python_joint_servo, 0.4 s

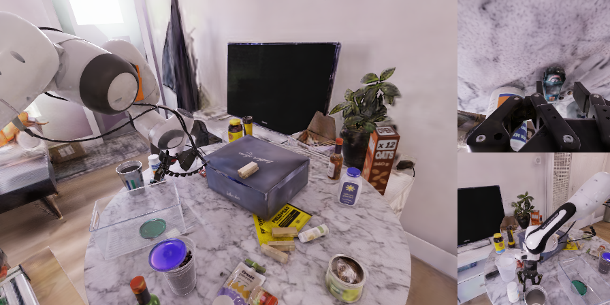R joints 5 61 23 -86 13 138 -113, 569 362 22, -26 42 -87, -86 -50 1, 44. Camera 151 -423 575, 66 58 -47, 63 -77 -7
arm.servo_j([0.092, 1.058, 0.403, -1.508, 0.228, 2.407, -1.970])
arm.gripper.move(0.044)

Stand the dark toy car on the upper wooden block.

arm.servo_j([0.093, 1.074, 0.408, -1.493, 0.227, 2.417, -1.984])
